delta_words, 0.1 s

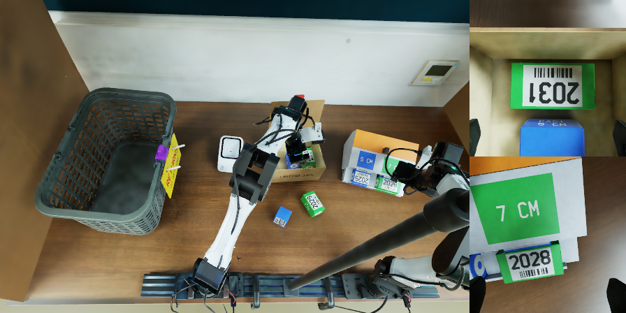R 610 801 433, 21 87 45, 90 0 -43, 89. L 279 849 570, 50 86 5, 10 1 -100, 98. Camera 940, 3 84 54, 100 -4 0

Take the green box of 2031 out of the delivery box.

R right 0 tipaway 0 L right 16 down 21 near 4 tipnear 1 open 1
